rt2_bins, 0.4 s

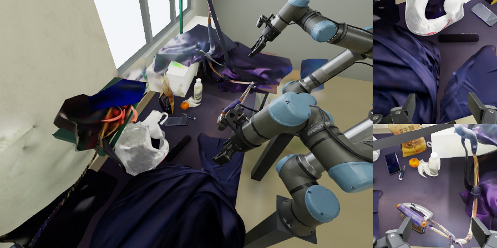R 380 -366 416, 48 -1 -88, -2 -100 0, 88. L 406 308 345, 43 -7 -90, -27 -96 -5, 79. Camera 408 674 887, 22 -63 -74, -94 -33 0

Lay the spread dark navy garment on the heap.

0 128 128 128 128 128 128 0 151 89 65 135 145 79 24
